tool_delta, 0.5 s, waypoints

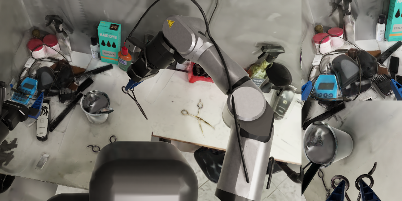R 1 719 461, -50 86 -13, 62 46 63, 18. L -334 737 435, 22 27 94, 97 2 -23, 101. Camera 863, 8 86 50, 100 -10 0

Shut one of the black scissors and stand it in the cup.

R558437496514516461482
